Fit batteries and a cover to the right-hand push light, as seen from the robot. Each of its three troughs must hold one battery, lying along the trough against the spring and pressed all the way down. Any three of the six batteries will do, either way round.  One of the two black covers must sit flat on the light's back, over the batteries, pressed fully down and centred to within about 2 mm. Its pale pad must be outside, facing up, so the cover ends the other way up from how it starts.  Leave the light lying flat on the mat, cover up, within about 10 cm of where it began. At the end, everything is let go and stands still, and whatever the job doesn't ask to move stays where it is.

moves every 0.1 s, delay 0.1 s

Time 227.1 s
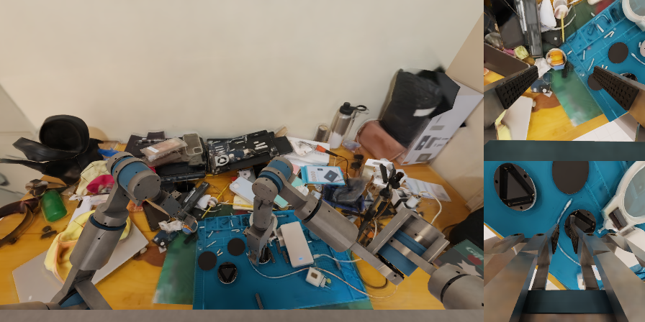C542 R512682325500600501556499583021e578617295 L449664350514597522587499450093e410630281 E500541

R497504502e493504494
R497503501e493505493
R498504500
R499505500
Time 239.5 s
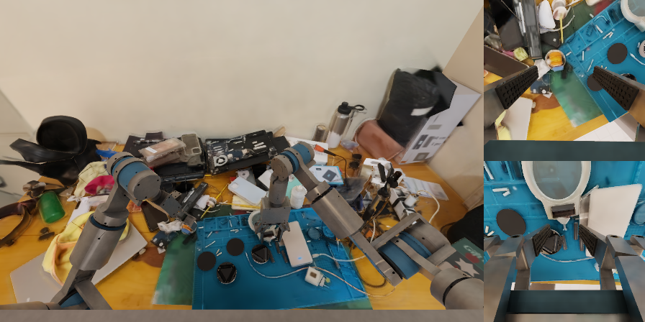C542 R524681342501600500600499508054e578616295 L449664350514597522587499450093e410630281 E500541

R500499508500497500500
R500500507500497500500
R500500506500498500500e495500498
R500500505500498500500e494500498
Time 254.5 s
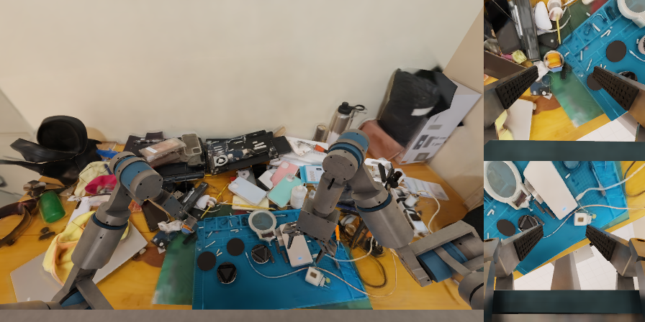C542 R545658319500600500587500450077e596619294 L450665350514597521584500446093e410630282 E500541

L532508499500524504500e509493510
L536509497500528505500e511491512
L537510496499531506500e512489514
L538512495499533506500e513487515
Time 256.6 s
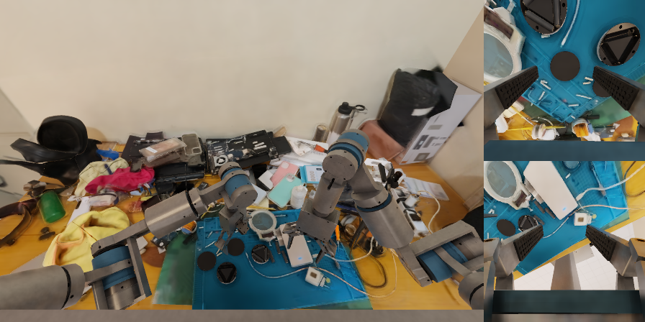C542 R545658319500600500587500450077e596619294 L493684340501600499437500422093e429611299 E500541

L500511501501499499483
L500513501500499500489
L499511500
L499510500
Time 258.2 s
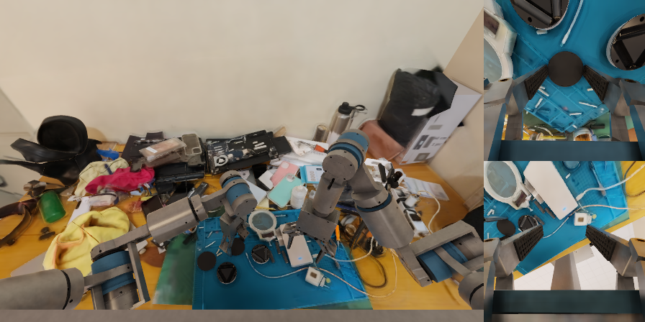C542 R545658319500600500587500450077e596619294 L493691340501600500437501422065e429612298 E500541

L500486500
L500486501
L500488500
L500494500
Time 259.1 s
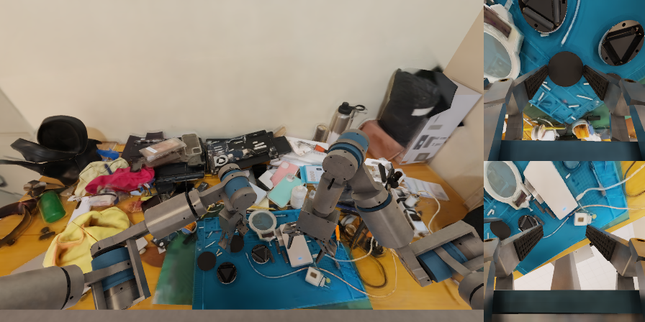C542 R544658319499600501587501451077e597619294 L493684340503600500437502423065e428612299 E500541

R493499500506494509500 L502493494500500489500
R493499500506494509500 L504492494500500489500
R493498500506493510500 L505491493500500487500
R494498500506494509500 L503492493500500488500
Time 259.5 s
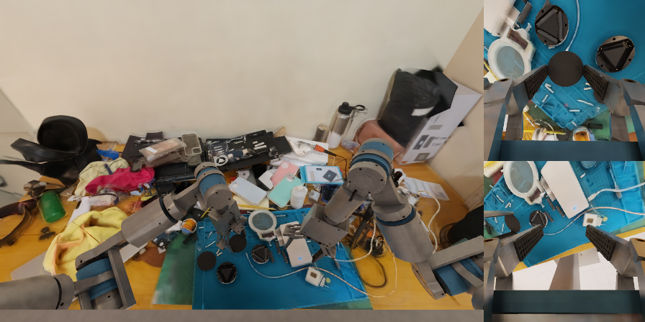C542 R541657319485598510590518461077e603623289 L495680338521598501438514422065e418618295 E500541

R494499500506495509500 L503492494500500488500
R492499500506494510500 L505490493500500486500e473513487
R493499500505495508500 L503492494500499488500e476510489
R493499500506494509500 L503492494500500488500
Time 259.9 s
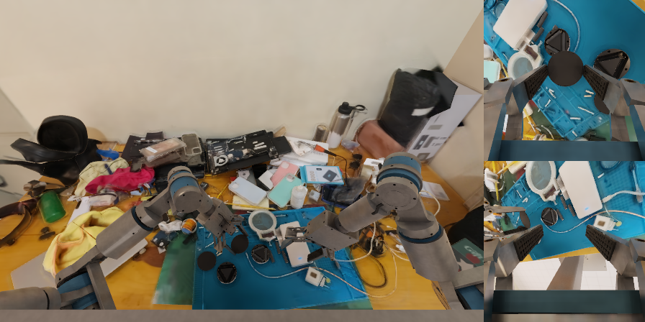C542 R537657319470594516590533472077e612627280 L497675335540592501442526422065e408625289 E500541

R492498500507493510500 L505490493500500487500
R494499499505495509500 L504491493499500488500
R494498500506495509500 L504491493499500488500
R493498500507494510500 L505490493500500487500
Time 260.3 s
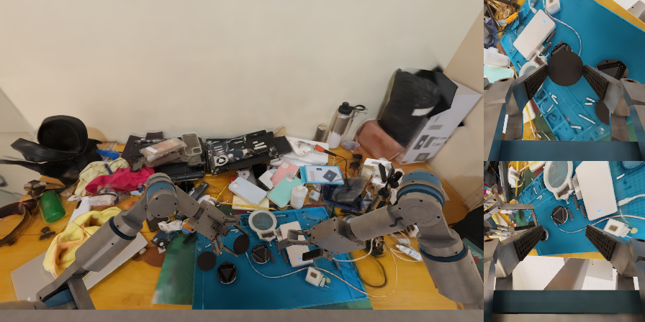C542 R534656319456587521586548484077e620631270 L499671333556583500448536422065e400629282 E500541

R493499499505494509500 L504492493500500488500
R493499500505494509500 L504491493500499488500
R493498500506494510500 L504490493500499487500
R494499499505495509500 L504491494499500488500
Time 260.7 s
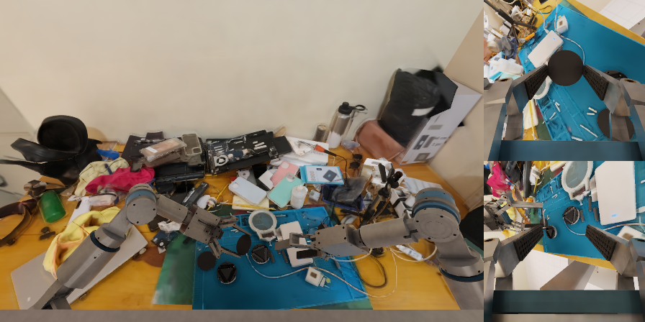C542 R530654319441577524579561498077e628633257 L501666330571570501456545422065e395634273 E500541

R494499499505495509500 L504491493499500488500
R492498500506494510500 L505489493500500486500
R493499499505494509500 L504491493500500488500
R494498499505495509500 L504491493499500488500
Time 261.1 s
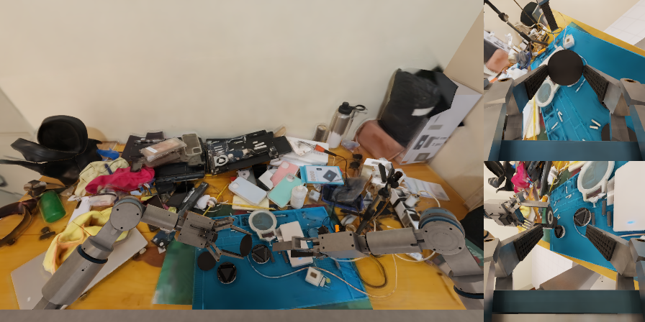C542 R527653319429566524570571512077e633633245 L503662327583556501465553423065e391637264 E500541

R492497500506494510500 L505489493499500486500
R493499499505494509500 L504491494499499488500
R493498499505495509500 L504490494499499488500
R492497499506494510500 L505489493500500487500
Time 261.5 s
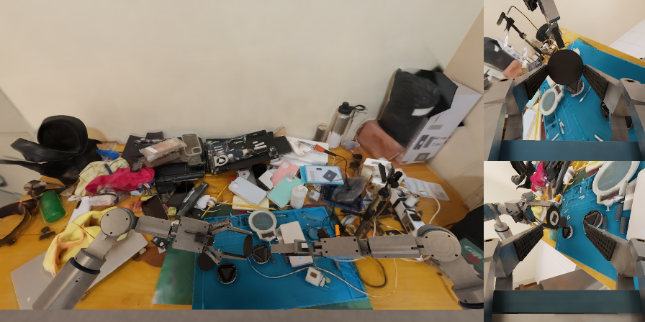C542 R524652319419553523558578525078e634633237 L505657325592539501476558423065e390639256 E500541

R493498500505494510500 L504490493500500488500
R493498500504495509500 L504490494499500489500
R493497499505495508500 L504490495499500489500
R493497499505495508500 L504491495499500489500
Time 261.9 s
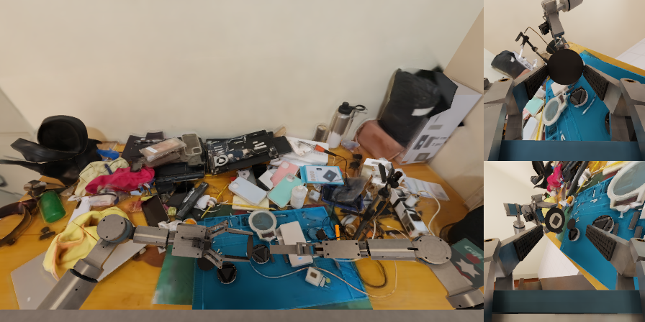C542 R521651319410540519544582537078e632634233 L507653322597522500486562423065e392641250 E500541

R495498499503496506500 L503493496500500492500
R495499499502497506500 L503494496499500493500
R495498500503497506500 L502494496499500492500
R495498500503496506500 L502494496500500492500
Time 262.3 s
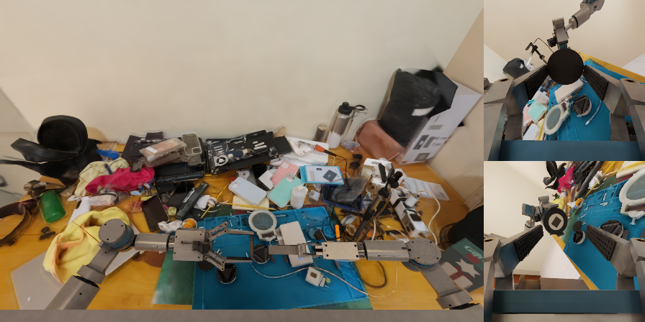C542 R519651319406531517535583543078e629636232 L508650321599511501493563423065e394642247 E500541

R496498500503496505500 L502494497500500493500
R496498499502497504500 L502495497499500494500
R497499499502498503500 L502496497500500496500
R497498500503497505500 L501497499
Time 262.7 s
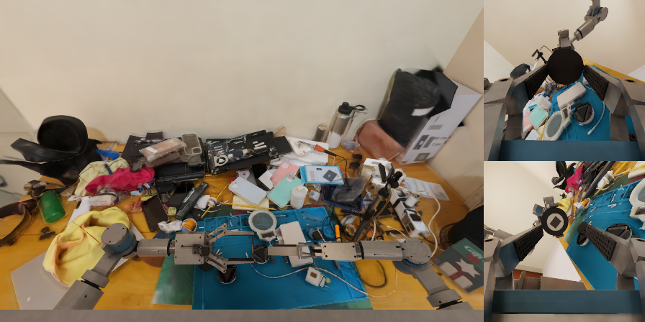C542 R517650319404523512526583549078e625637234 L509647320600500500500563423065e397642245 E500541

R496498500503497505500
R495498500503497505500
R496499499503497505500
R497498499502497504500
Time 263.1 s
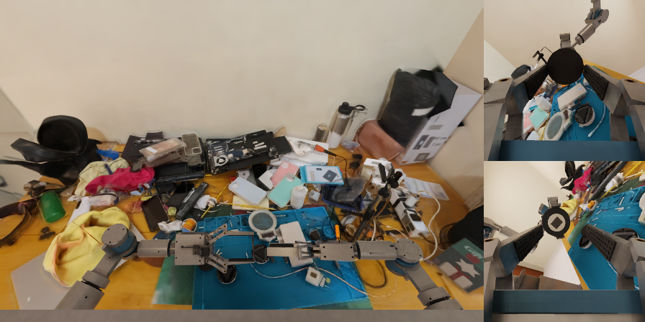C542 R516650319402516509518582554078e622638236 L509647319600499501501564423065e397642245 E500541

R497498500502497504500
R497499500502498503500
R497499500502498503500
R497499500502498503500
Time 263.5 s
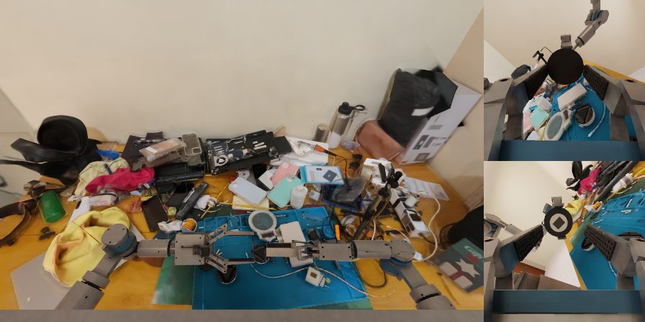C542 R514649319401510506512581557078e620639238 L509647319600499501501563423065e397642245 E500541

R497498500502498504500
R497498499502497504500
R497498499502497504500
R497498500503497504500
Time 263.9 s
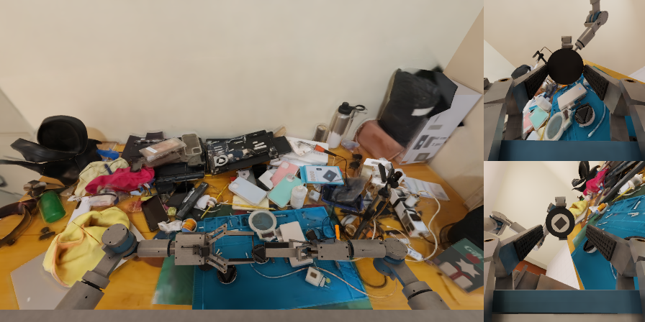C542 R513649319400505502505580560078e617640241 L509647319600499501501563423065e397642245 E500541

R497499500503497504500
R498499500501498503500
hold
hold
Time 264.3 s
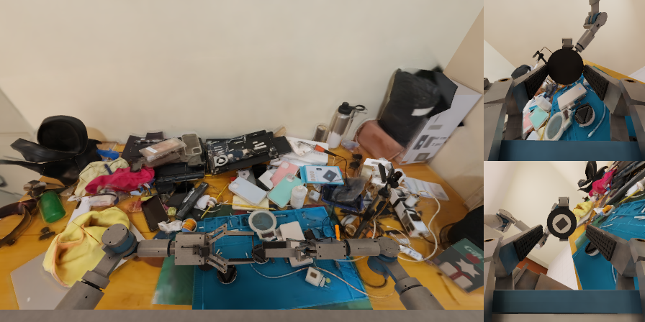C542 R512648319400500499499578562078e615640244 L509647319600499501501563423065e397642245 E500541

hold
hold
R496499500
R494497500
R494497500
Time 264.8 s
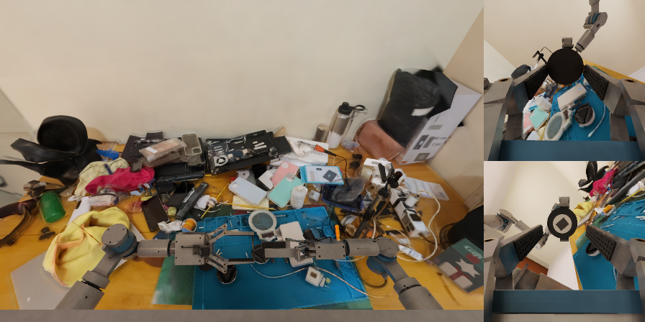C542 R512648318400500499499578563078e614640244 L509647319600499501501563423065e397642245 E500541

R494497500
R494498500
R495498500
R495498501
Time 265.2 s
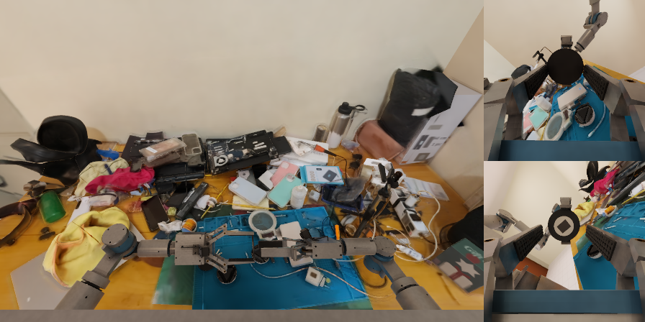C542 R509647318400500499499578563078e613641244 L509647319600499501501563423065e397642245 E500541

R496498501
R497499500
R497500500
R497500500
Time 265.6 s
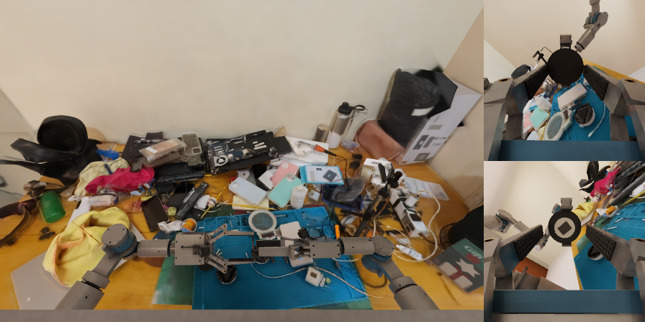C542 R508646319400500499499578563078e612641244 L509647319600499501501563423065e397642245 E500541

R497499500
R496499500
R496500500
R497500500
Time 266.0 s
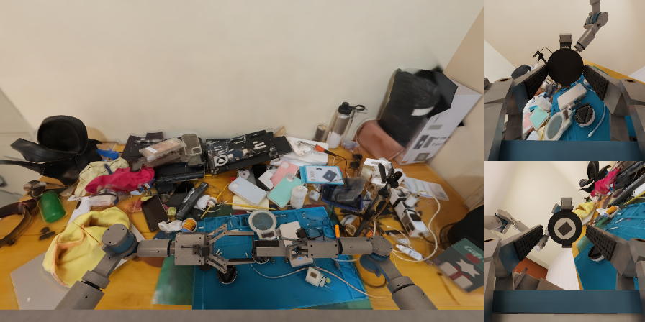C542 R506646318400500499499578563078e611641244 L509647319600499501501563423065e397642245 E500541

R497500500
R497500500
R497500500
R497500500
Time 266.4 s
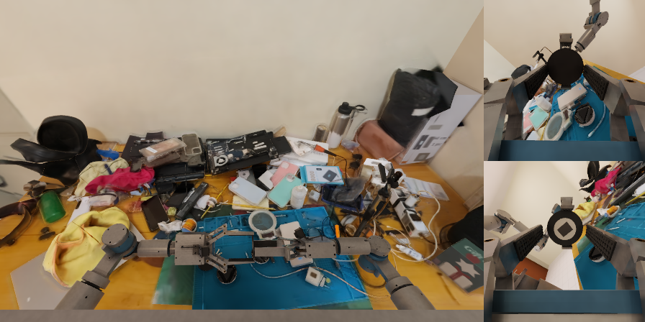C542 R505646318400500499499578563078e611641244 L509647319600499501501563423065e397642245 E500541

R498500500
R499500500500501500483
R499500500500501500483
R500500500500500500489
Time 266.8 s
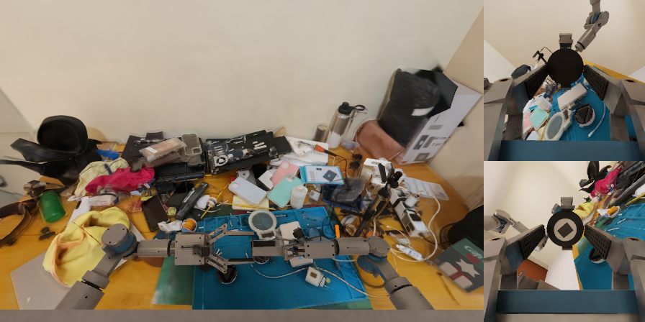C542 R504646318400500499499578563069e610641244 L509647319600499500501563423065e397642245 E500541

hold
hold
hold
R500500500500500500506
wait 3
L500500500500500500518
L500501500500500500518
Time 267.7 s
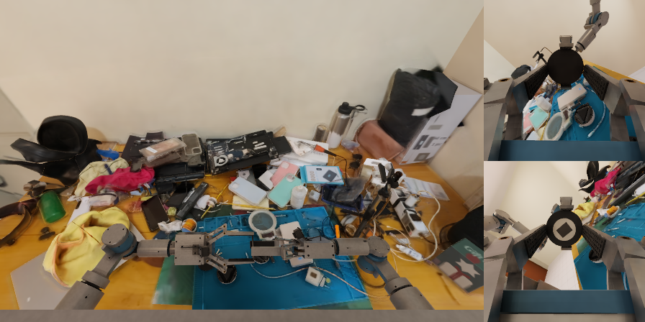C542 R504646318400500499500578563065e610641244 L509647319600499500501563423067e397642245 E500541

L500500499500500500513
hold
hold
hold
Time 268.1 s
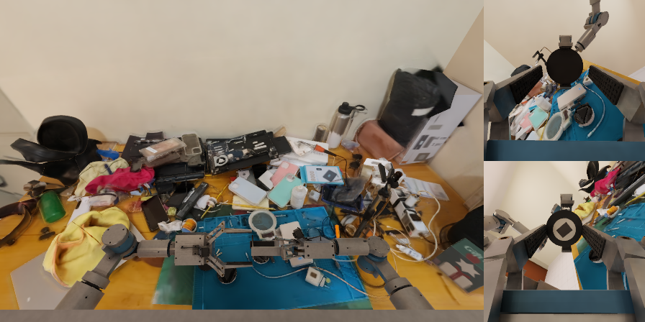C542 R504646318400500499500578563065e610641244 L509647319600499500501563423081e397642245 E500541

hold
R504500500 L494500500
R508500500 L488501500
R507507502500500492500 L486500500
R505513503500500484500 L486500500
R503509502501500489500 L492500500
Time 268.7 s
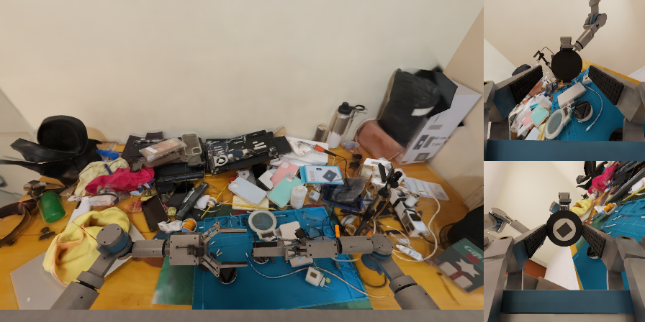C542 R506648319400508499505578562065e613640244 L504647319600499501501563422081e395642244 E500541

R504509503501500489500 L492500500
R504513503500500484500 L488500500
R503508503501500489500 L492500500
R504509503501500489500 L492500499
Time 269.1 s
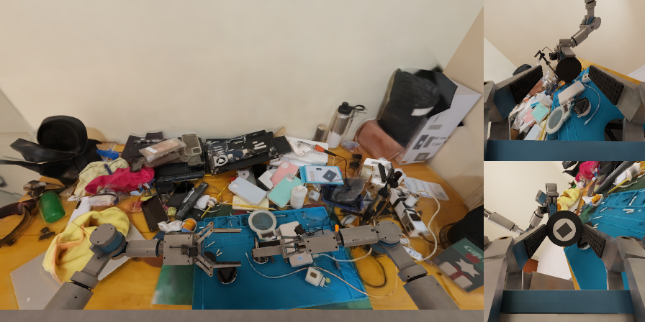C542 R507652320403526499520575563065e619638248 L500647320600499501501563422081e393642244 E500541

R505513503501500483500 L488500499
R503507503501499489500 L492500500
R503509503501500489500 L492500500
R504513503500500484500 L488500500
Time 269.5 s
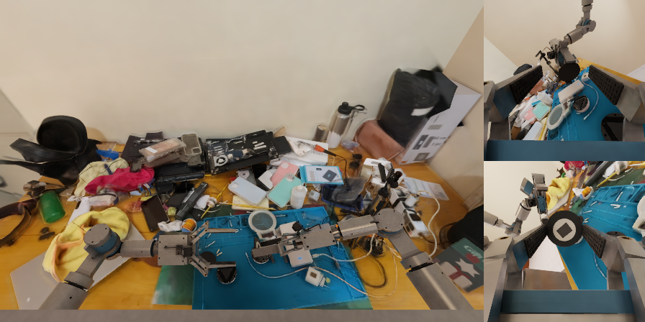C542 R509656321410544499534570563065e621636254 L497647319600499501501563423081e391641244 E500541

R503508503501499489500 L492500500
R503508503501499489500 L492500500
R504512503501500484500 L488500500
R503507503501500490500 L492500500
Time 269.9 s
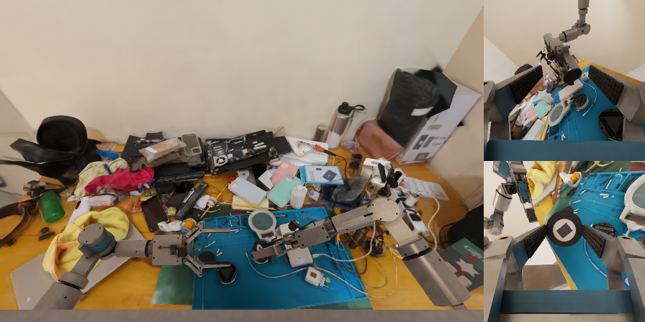C542 R511662322421561499547562562065e622634262 L492647319600499501501563423081e389641243 E500541

R503507503501500489500 L492500500
R505512503500500484500 L488500499
R503507503501499490500 L492500499
R502507503501499489500 L491500500
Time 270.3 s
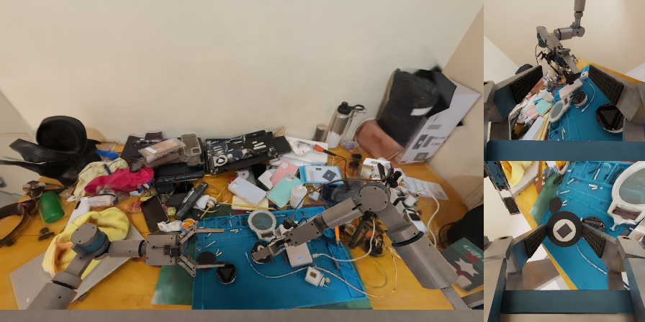C542 R513665323433575499558552563065e619631272 L488647319600499501501564423081e387640243 E500541

R504512503500500483500 L488500500
R502507503501500489500 L492500500
R503507503501499490500 L492500500
R505511503500500485500 L488500500
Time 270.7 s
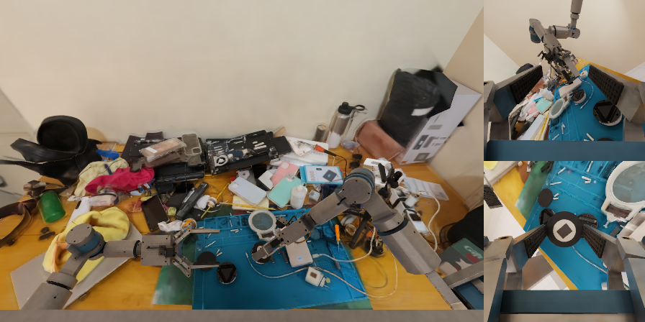C542 R514669324448585500566540563065e613627281 L485647319600499501501563423081e385640243 E500541

R502507503500499489500 L491500499
R502506502501499490500 L493500499
R504509502500500487500 L491500500
R502508503500499488500 L491500500
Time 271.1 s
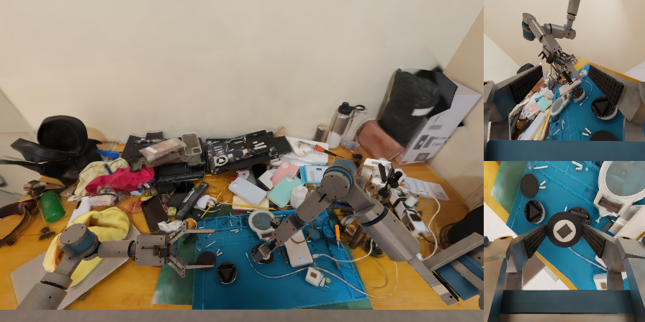C542 R516673325465594500572527563065e606623288 L481647319600499501501563423081e383639242 E500541

R502507503501500489500 L492500500
R502507502501500490500 L493500500
R502506502500500491500 L494500500
R502505502500500492500e477498503 L495500500
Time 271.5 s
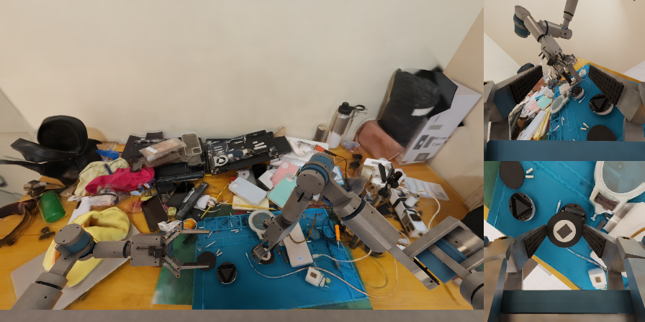C542 R517676326480598500576515564065e597620294 L478647319600499501501563422081e382639242 E500541

R501503501500499495500e483502498 L497500500
R501503500500500495500
R502504501500500494500
R501504501500500494500
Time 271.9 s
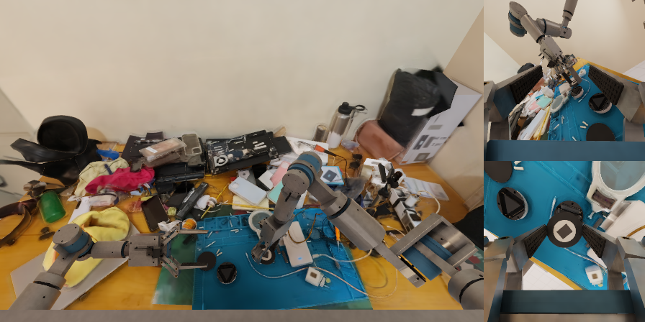C542 R518678327489599500577508564065e590619295 L477648319600499501501563422081e381639242 E500541

R501504501500500494500
R501503501500500495500e484501497
R501503501500500496500e485503495
R501503500500500496500
